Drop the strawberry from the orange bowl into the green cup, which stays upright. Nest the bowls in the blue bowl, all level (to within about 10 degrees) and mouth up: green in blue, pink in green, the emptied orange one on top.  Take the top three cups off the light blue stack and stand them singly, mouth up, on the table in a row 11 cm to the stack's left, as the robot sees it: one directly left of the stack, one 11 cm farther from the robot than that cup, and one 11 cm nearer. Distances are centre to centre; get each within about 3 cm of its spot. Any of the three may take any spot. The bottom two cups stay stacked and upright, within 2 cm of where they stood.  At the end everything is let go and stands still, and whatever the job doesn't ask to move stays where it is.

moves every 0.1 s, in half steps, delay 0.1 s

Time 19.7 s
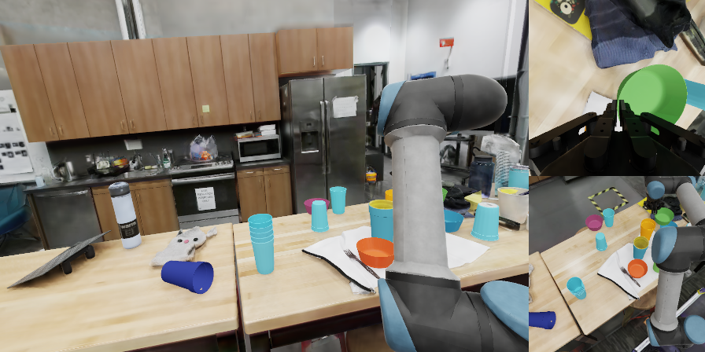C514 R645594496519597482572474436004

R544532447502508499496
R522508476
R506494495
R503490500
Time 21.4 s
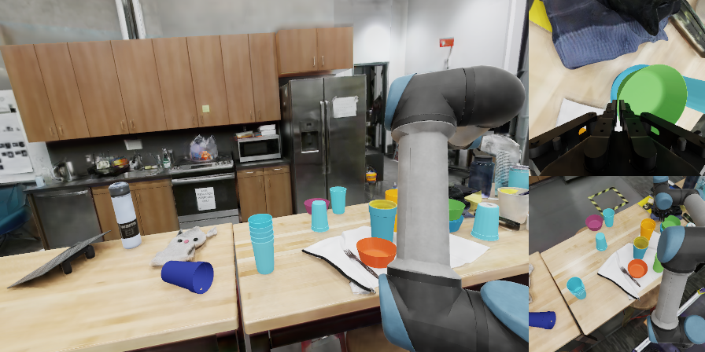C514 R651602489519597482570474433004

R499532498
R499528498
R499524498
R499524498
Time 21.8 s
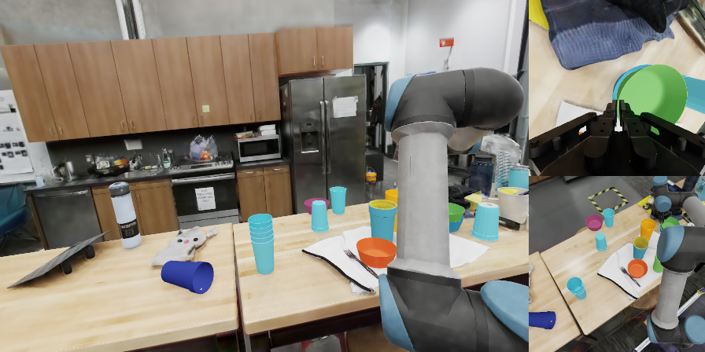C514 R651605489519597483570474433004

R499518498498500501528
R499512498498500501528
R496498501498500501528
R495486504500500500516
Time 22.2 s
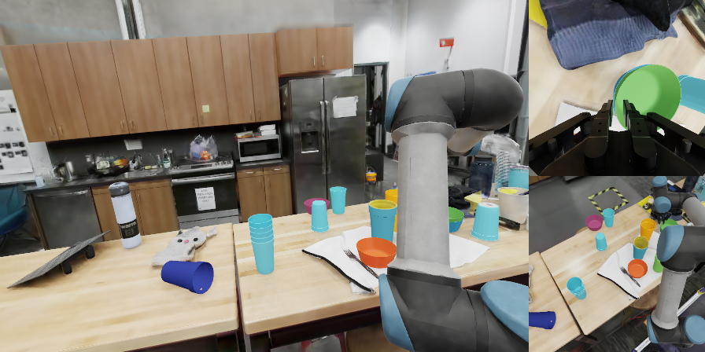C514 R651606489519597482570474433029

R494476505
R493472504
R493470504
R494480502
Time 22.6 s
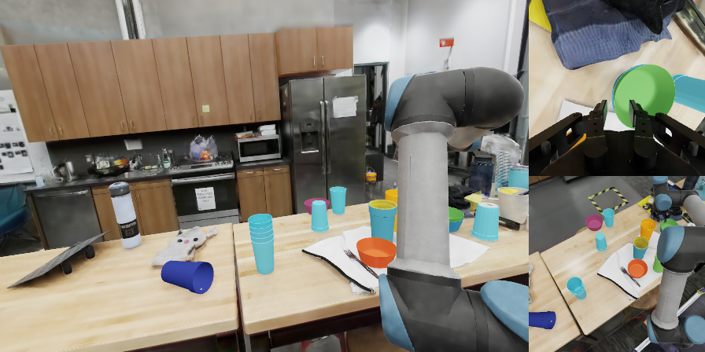C514 R650601489519597482569474433032

R494490502
R494500502
R494500502
R496500501
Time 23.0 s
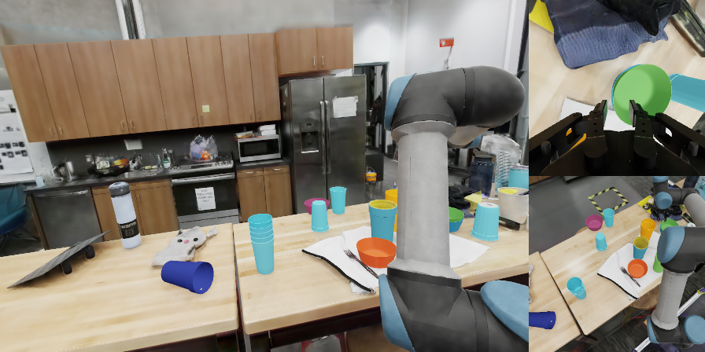C514 R650600490519597482569474433032

hold
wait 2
R480496517498492501500
R429484561498472501500
R353466614501444502500
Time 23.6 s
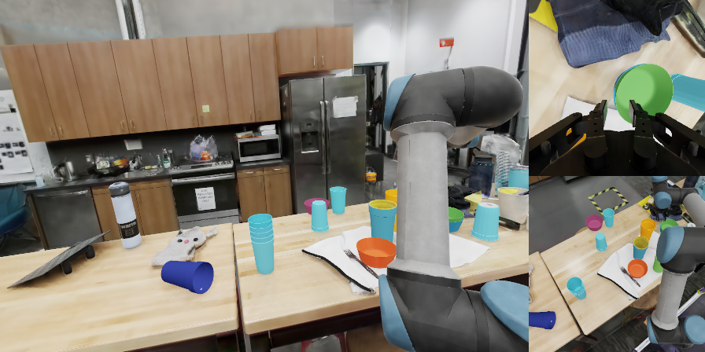C514 R646598493519597483573474437032

R273452651501420502500
R215446653500406500500
R303468596498436501500
R292470574500436500500
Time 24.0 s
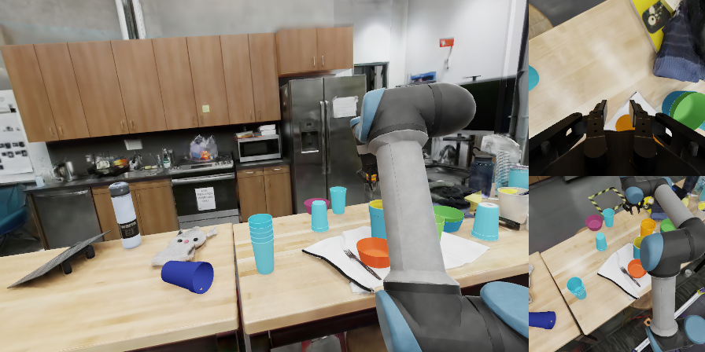C514 R602589519525597496595475481032

R276468559498434501500
R303472551499444498500
R348482526499458498500
R399492511499472498500
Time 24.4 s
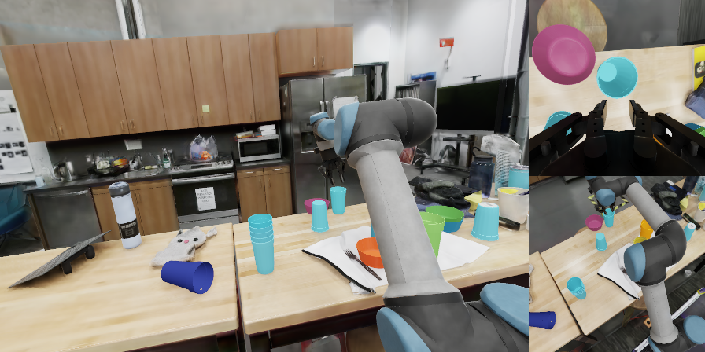C514 R572583526525597503596475510032

R416494509500476500500
R480506501497494500500
R501508502
R501506502
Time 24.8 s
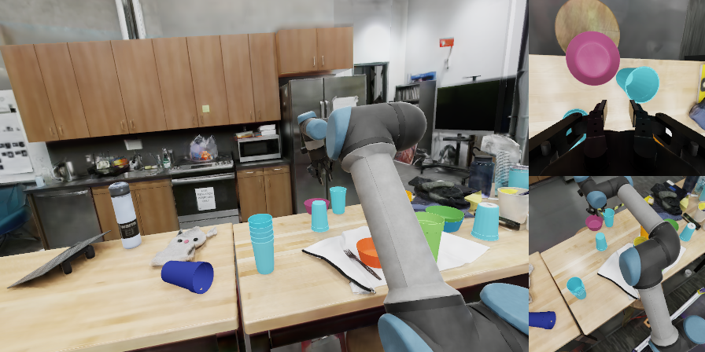C514 R561582527525597505595475520032

R503506500
R503508500
R501506502
R501504502
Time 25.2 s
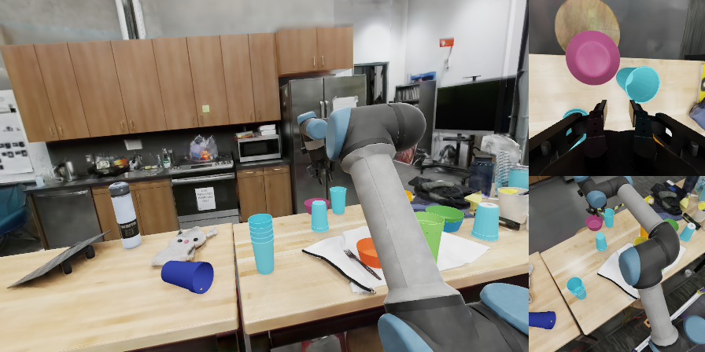C514 R561582527525597505595475520032

hold
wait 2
R453546522500486500500
R361636554502458499500
R321674559502448499500
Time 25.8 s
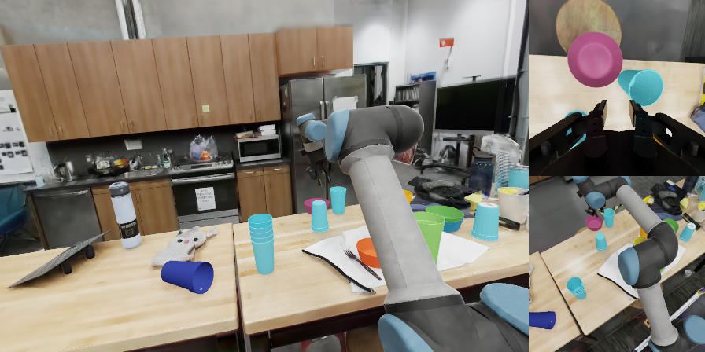C514 R553591531524597507592475529032

R377616532502466499500
R458534507500490500500
R496498501
R496496501
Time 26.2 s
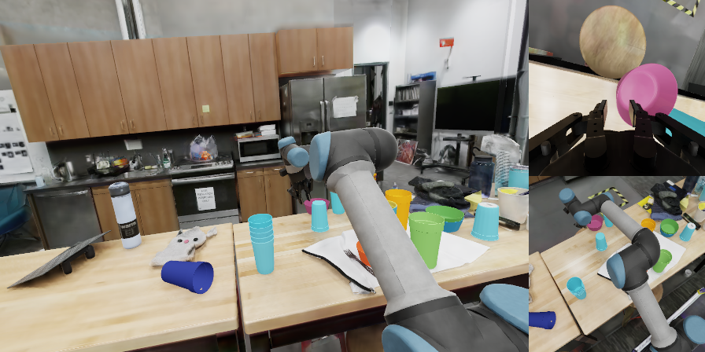C514 R538606535523597511587474542032

R497498500
hold
hold
R497496500
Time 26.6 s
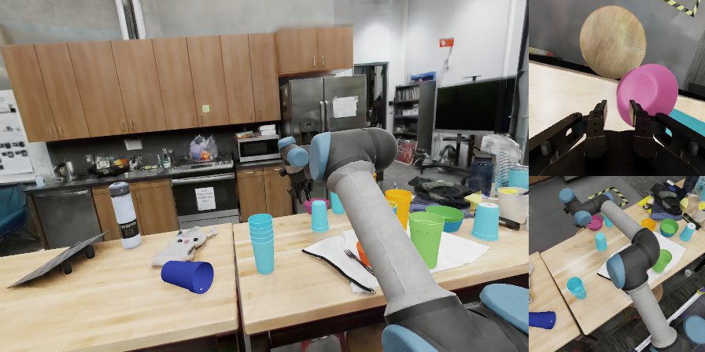C514 R537606536523597511587474542032

R497496500
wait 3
R501510502
R505520503
R505528503
R508532503
R510534502
R510526502
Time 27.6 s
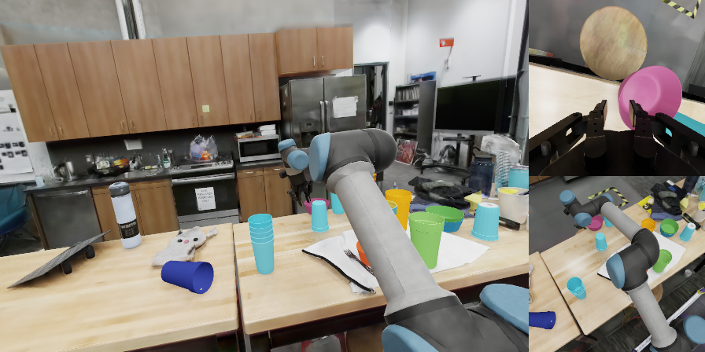C514 R538610536523597512587474542032

R511522501
R513522502
R511522501
R510516502
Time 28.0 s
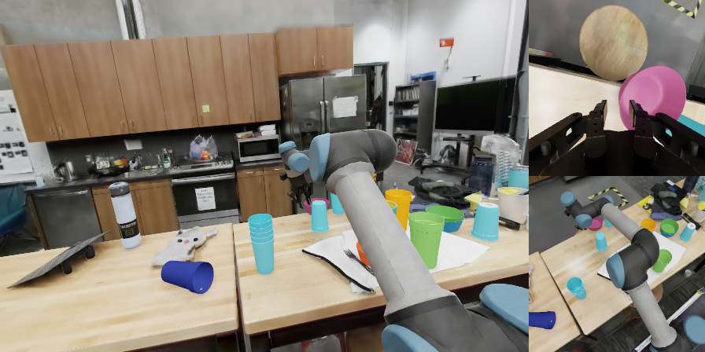C514 R538611536523597512587474542032

R508512501499500498469
R508508501499500498469
R508508501499500498469
R506508500498502501484
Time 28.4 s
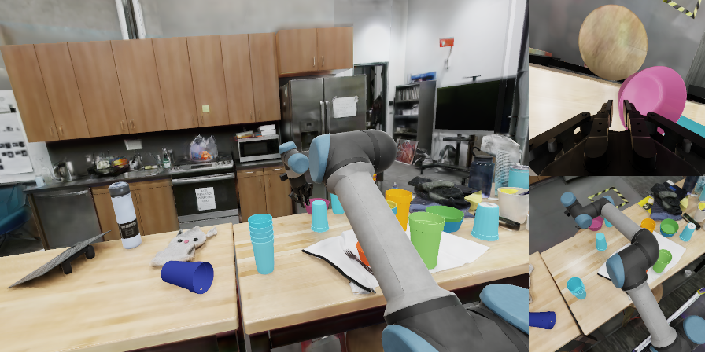C514 R538612536524596512587474543004

R504494502
R504484502
R505474503
R504470505
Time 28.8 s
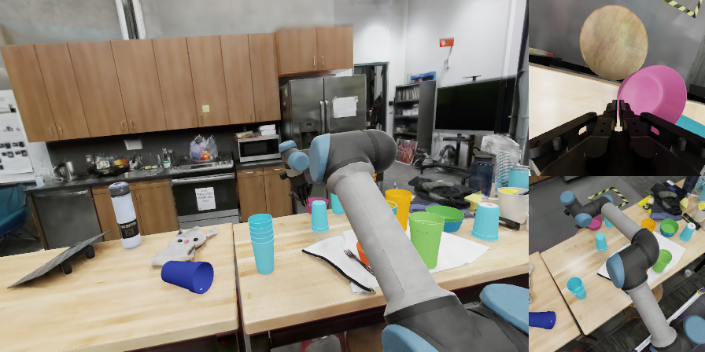C514 R538609536523597511587475543004

R504468505
R503478503
R504492502
R504498502
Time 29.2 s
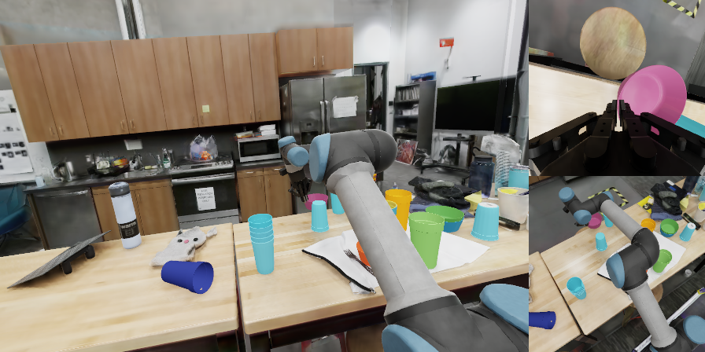C514 R538605537523597511587475542004

R504498502
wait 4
R497478503
R484426503
R470364499
R461330486
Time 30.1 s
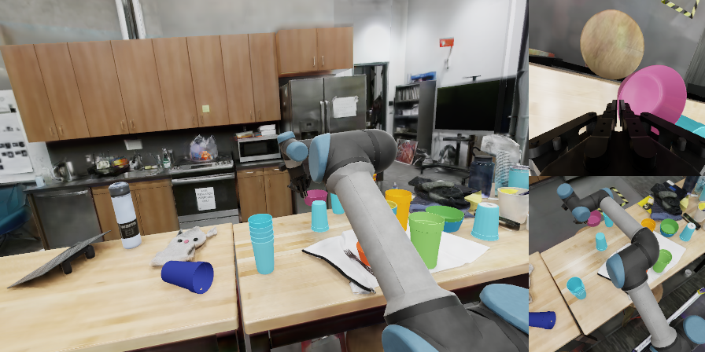C514 R536593537523597511587474542004

R462338475
R472388474
R484450485
R492496494
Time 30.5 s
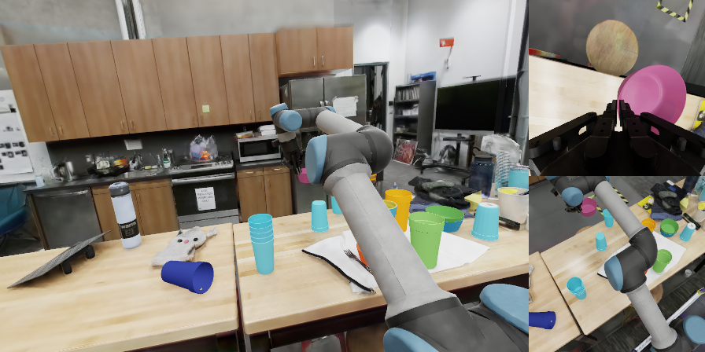C514 R532569533523597512587474542004

R493510498
R493510498
R493506498
R494508500
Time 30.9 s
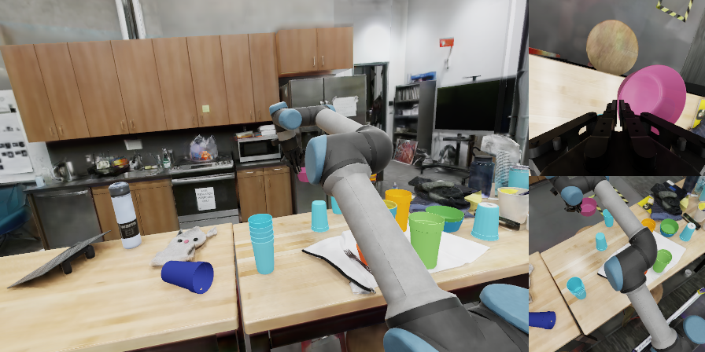C514 R531569533523597511587474542004

R494506500
R497504500
hold
hold
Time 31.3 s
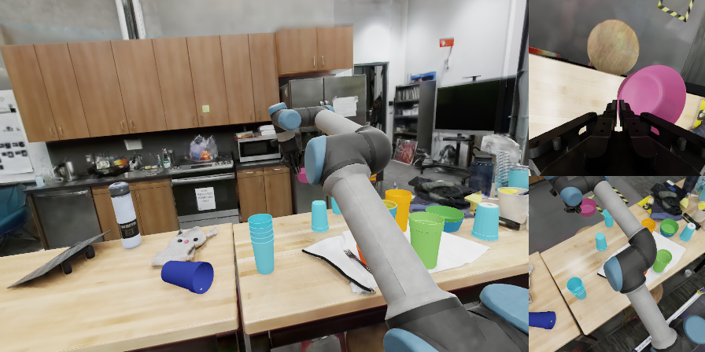C514 R531570533523597511587474542004

hold
R515504503500502500496
R555508505500512500496
R614514510500528500496
R677518509500544500496
R726524498501556502496
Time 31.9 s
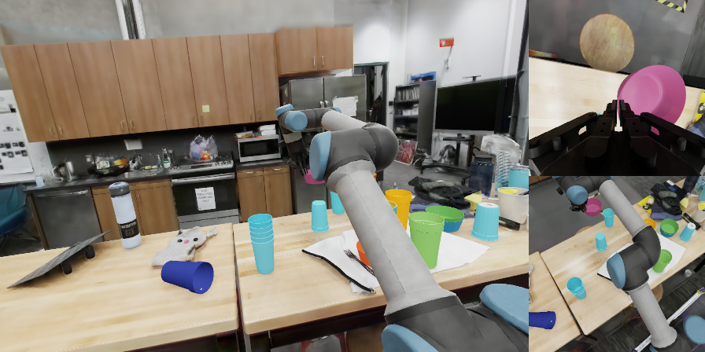C514 R547573534524597507592475530004

R761528478501566502496
R780534451501572502496
R784538425500576500496
R774542396502576499496
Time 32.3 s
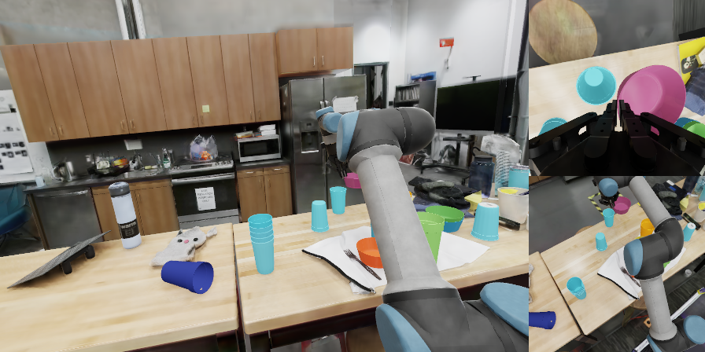C514 R595581527525597496596475488004

R755542376502576499496
R724542362502572499496
R687540362502564499496
R647534373502554499496
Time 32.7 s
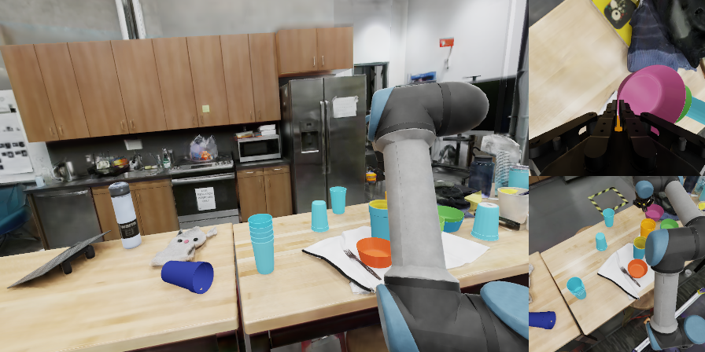C514 R636590503521597485581474448004

R607524397502540499496
R566512435502526499496
R532502470502512499496
R512496492
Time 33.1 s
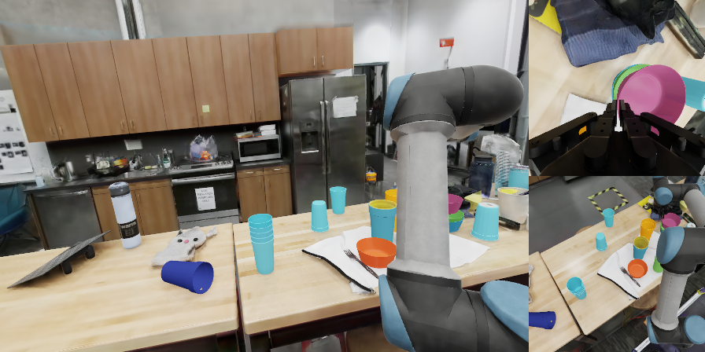C514 R650594490519596481570474433004

R506494498
R506494498
R503494497
R502496499
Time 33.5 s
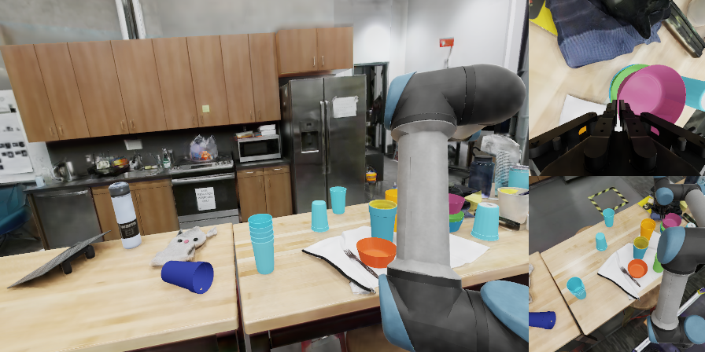C514 R650594490519597482569474433004

hold
hold
hold
R502512499
R502524499
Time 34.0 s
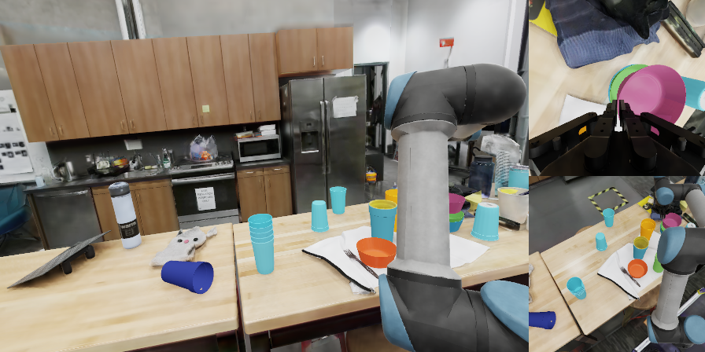C514 R651594490519597482569474433004

R500534500
R500534500
R500534500
R500530500
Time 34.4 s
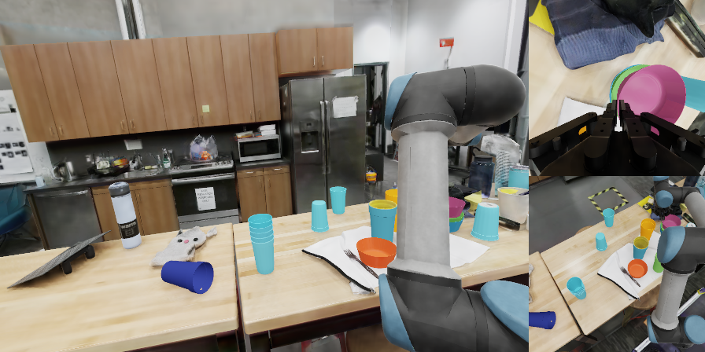C514 R651599489519597482569474433004

R498524501
R498520501
R498520501
R497516500498500501528
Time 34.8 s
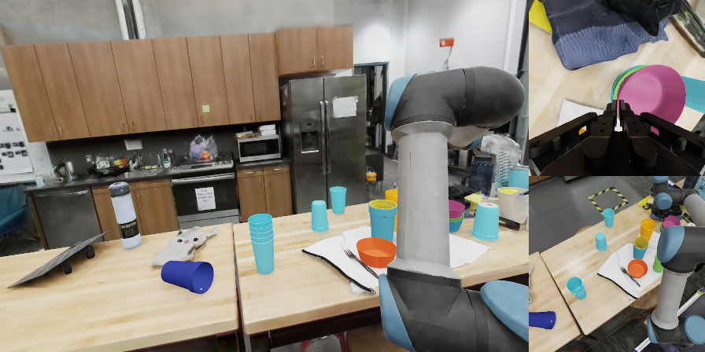C514 R651601490519597482569474433004

R499510498498500501528
R496496501498500501528
R494484505500500500516
R492474507
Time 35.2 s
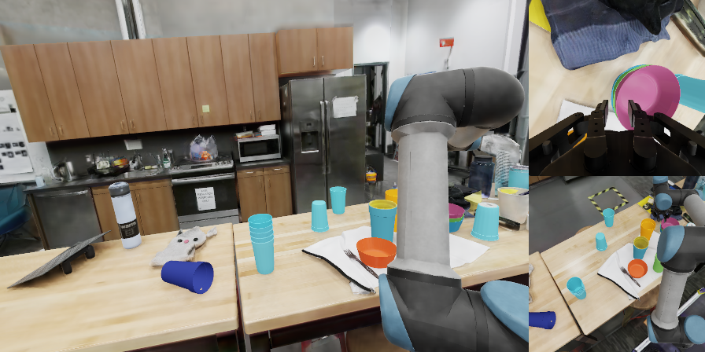C514 R651601490519597482569474432032

R494470505
R494466505
R494478505
R495488504
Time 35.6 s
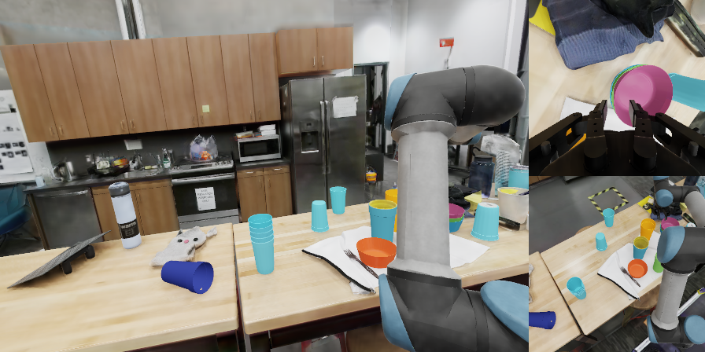C514 R651596490519597482569474432032

R494498502
R494498502
R494498502
R494498502
R496500501
hold
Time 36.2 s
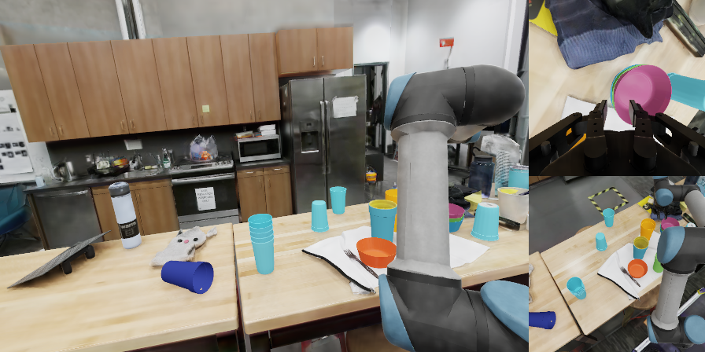C514 R650595490519597482569474432032

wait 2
R463444484500496500500
R395346448500492500500
R368308426500492500500
R413376448
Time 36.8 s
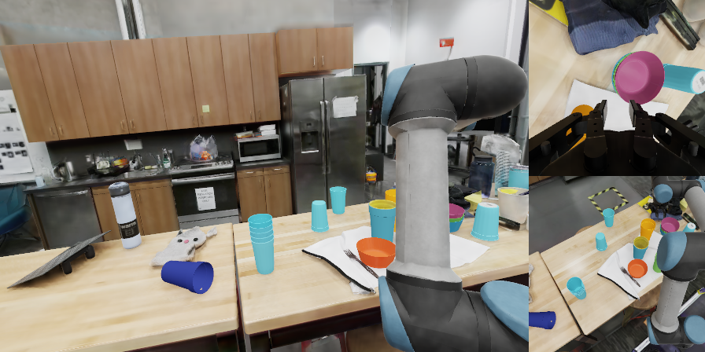C514 R635574483519597483572474435032

R474464483
hold
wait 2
R471504494
R390512473500494500500
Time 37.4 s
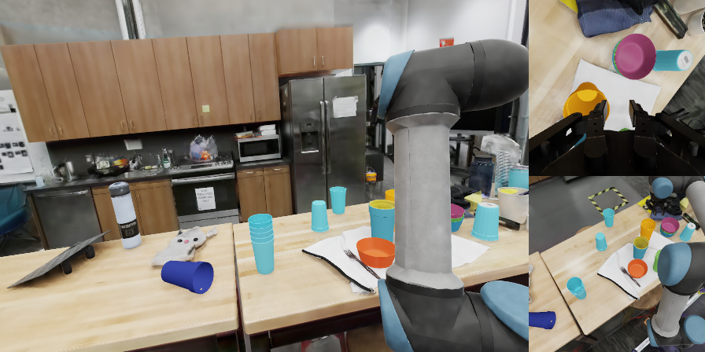C514 R631570480519597483572474435032

R294524435500488500500
R230534392500484500500
R318524417500490500500
R334526403500492500500
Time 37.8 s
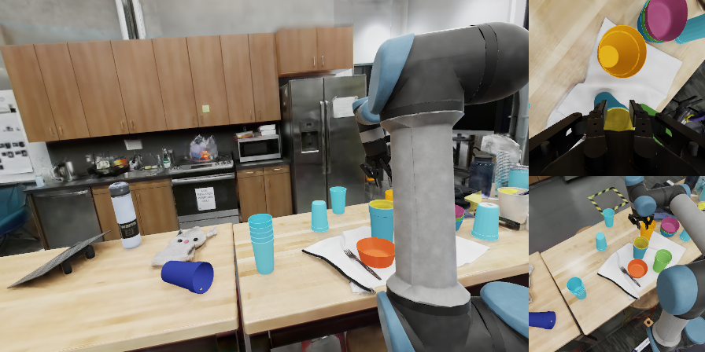C514 R592574465521597484577474441032

R355528396500492500500
R354530388500490500500
R437514446
R485504486
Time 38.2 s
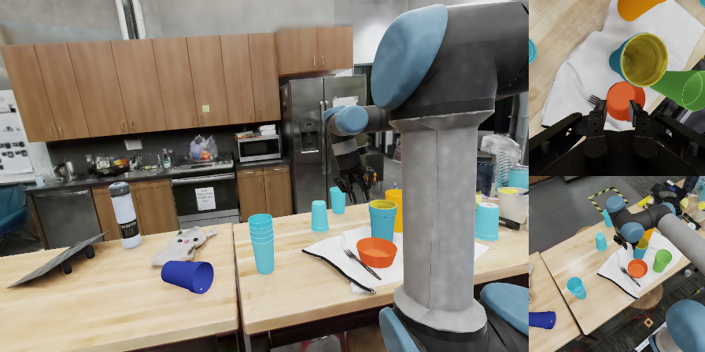C514 R571579450521597485579474445032

hold
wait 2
R493536495
R476608478
R462670456500498500500
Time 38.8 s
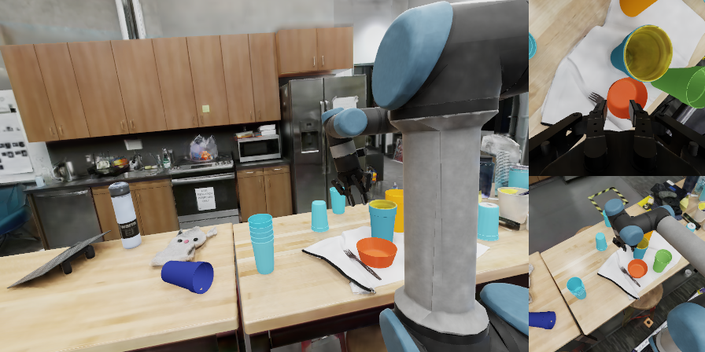C514 R570585449521597486579474445032

R464656449
R481584469
R494524490
hold
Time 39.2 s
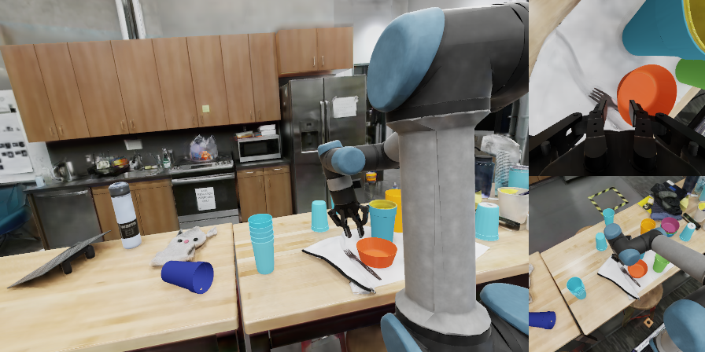C514 R565604443521597486580474445032

R500504500
hold
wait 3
R502512499
R505524496
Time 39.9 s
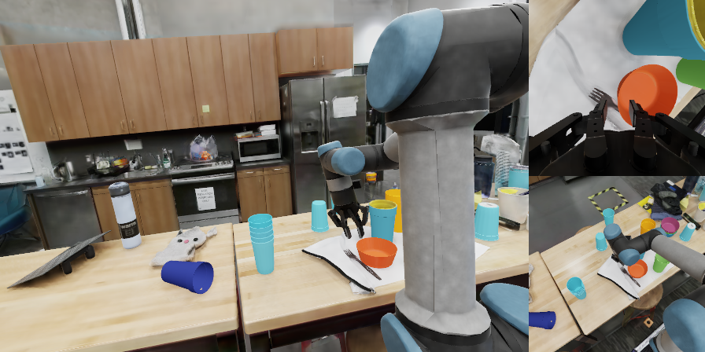C514 R565605443521597486580474445032

R508532493
R509532495
R509524498
R509520498
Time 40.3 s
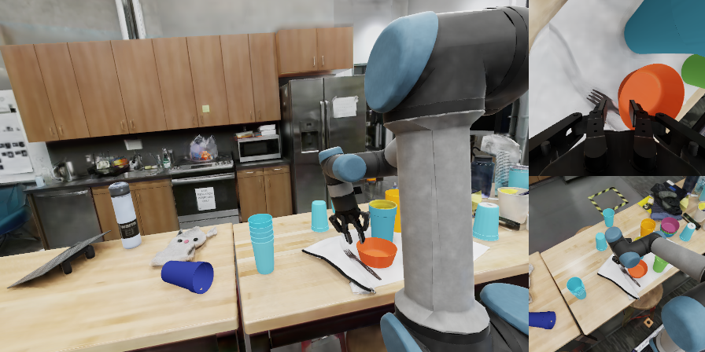C514 R566610442521597486580474446032

R509514498
R506510498
R506504500
R506500500500500500469
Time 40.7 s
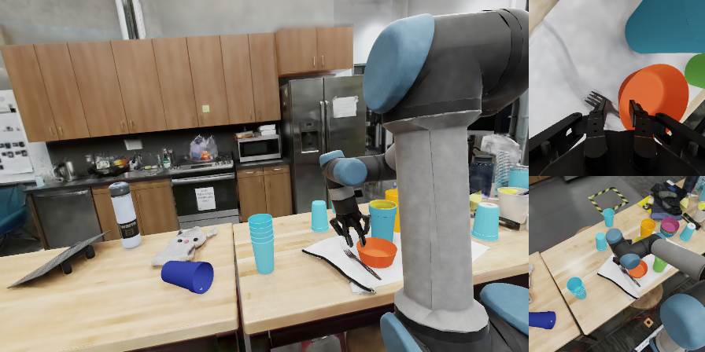C514 R566612441521597486580474446032

R506500500500500500469
R503498500500500500469
R503496500500500500484
R503486500
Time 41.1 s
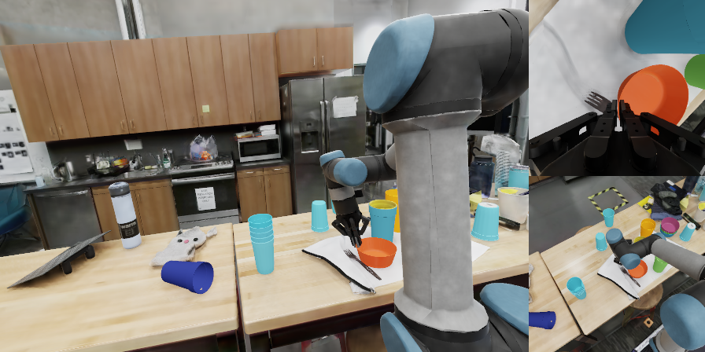C514 R567612441521597485580474446004

R503474500
R503464503
R503462503
R503462503
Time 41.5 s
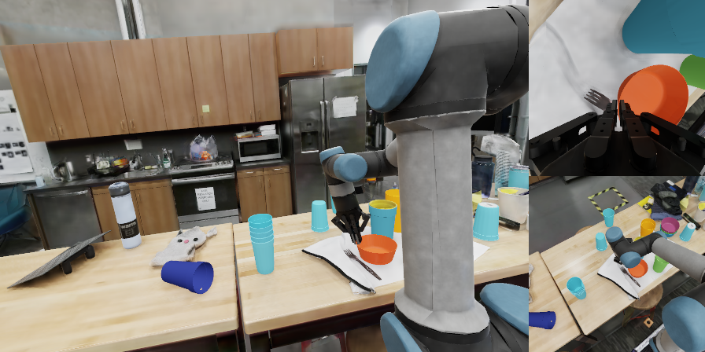C514 R567608441521597485580474446004

R501462502
R503460503
R503462503
R503474503
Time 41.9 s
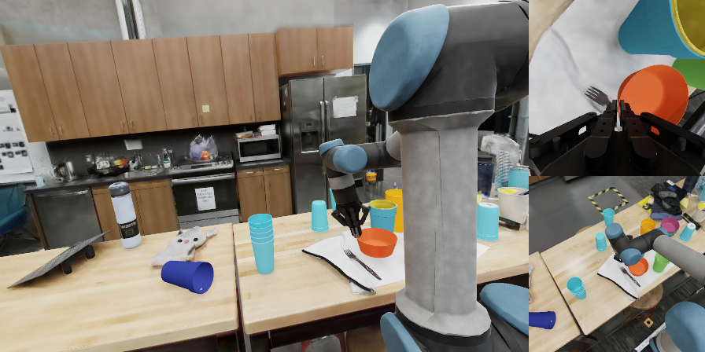C514 R567602441521597485580474446004

R501488502
R501494502
R501494502
R501494502
R501496502
R501496502
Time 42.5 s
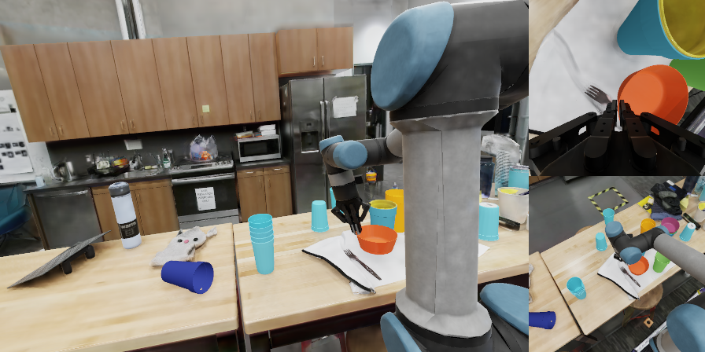C514 R567600441521597485580474446004

hold
hold
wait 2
R500484497
R496440490
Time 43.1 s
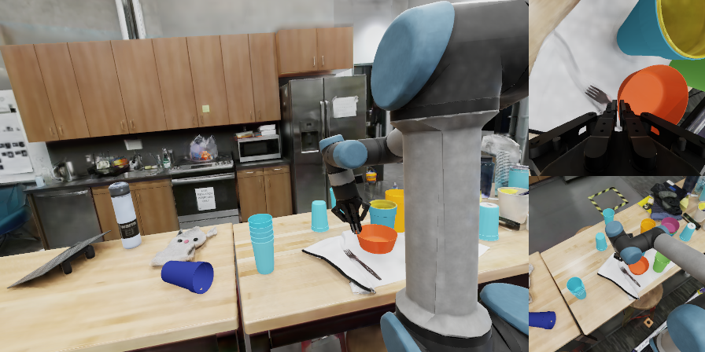C514 R567599441521597485580474446004

R493388477
R490354464
R491360455
R491398462
